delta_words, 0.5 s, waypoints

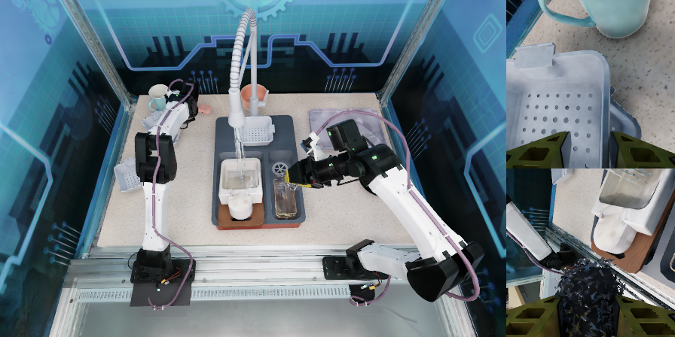R 97 666 351, -79 62 5, 61 76 21, 31. L -326 853 728, -55 73 40, 79 30 54, 28. Camera 940, -1 86 50, 100 1 0

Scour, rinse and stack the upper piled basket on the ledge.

R right 0 tipaway 0 close 30 L left 1 down 14 away 7 cw 2 tipright 1 open 1
